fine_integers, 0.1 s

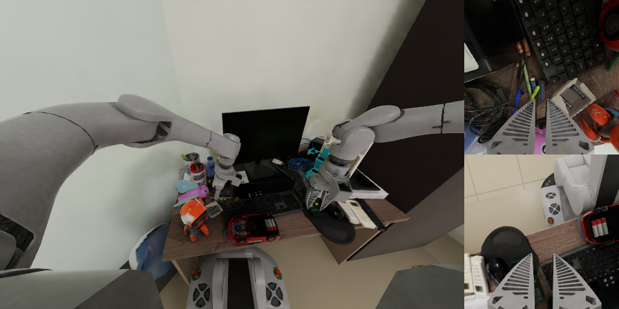R 230 -329 148, 0 0 -100, 20 98 0, 39. L 368 109 48, 5 23 -97, -98 20 0, 19. Base. Camera -117 25 645, 84 0 -54, -1 -100 -1
23023,-32940,14828,-3140,-31233,41,3871,36817,10936,4840,-18582,22874,2250,1929,0,0,0

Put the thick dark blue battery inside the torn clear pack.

23039,-32949,14853,-3132,-31238,46,4000,36660,10867,4728,-18597,22906,2267,1402,-2,-2,-1
